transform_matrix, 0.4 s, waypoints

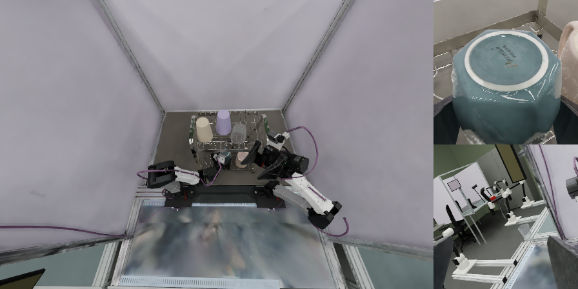R 6 -102 476, -28 84 46, 75 49 -44, 91. L 205 -13 158, 87 -49 -3, -49 -87 -1, 79. Camera -165 14 960, 50 3 -87, 1 -100 -3
right matrix: 0.598 0.751 -0.281 0.006 -0.221 0.491 0.843 -0.102 0.771 -0.442 0.459 0.476; gripper: 0.091
left matrix: 0.020 -0.492 0.870 0.205 -0.027 -0.870 -0.492 -0.013 0.999 -0.013 -0.031 0.158; gripper: 0.079

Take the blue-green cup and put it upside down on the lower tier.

right matrix: 0.596 0.752 -0.280 0.007 -0.225 0.492 0.841 -0.102 0.771 -0.439 0.462 0.476; gripper: 0.092
left matrix: 0.023 -0.497 0.867 0.203 -0.028 -0.867 -0.497 -0.015 0.999 -0.013 -0.034 0.124; gripper: 0.038
